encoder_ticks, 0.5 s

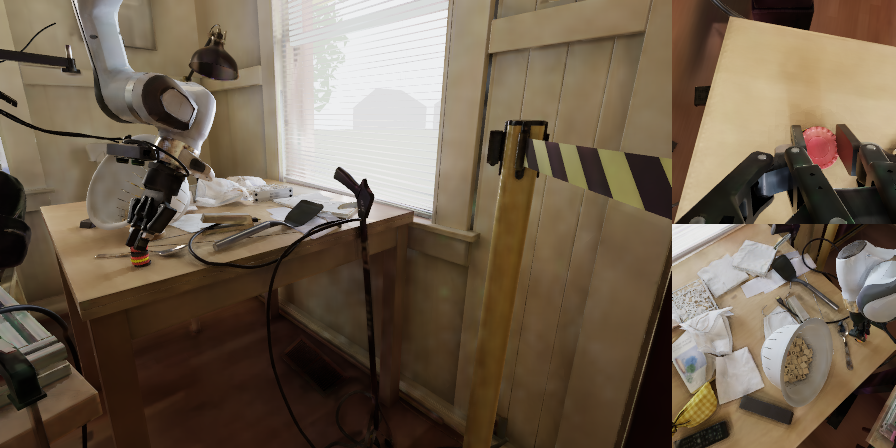R joints -27 18 26 -147 -11 131 10, 290 12 48, -53 1 -85, 1 100 0, 31. Camera -25 -707 283, 78 56 -28, 58 -81 0
1741,2256,2342,377,1928,3540,2161,31

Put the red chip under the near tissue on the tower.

1742,2254,2341,374,1925,3542,2166,54
